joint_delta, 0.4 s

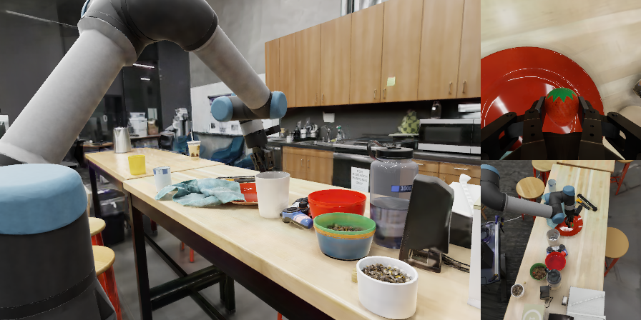R joints -175 -50 79 -122 -105 35, 718 137 80, 8 -26 -96, -51 -84 18, 38. Camera -105 -403 291, 77 61 -15, 62 -79 -5

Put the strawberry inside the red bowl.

R500474477543500500462
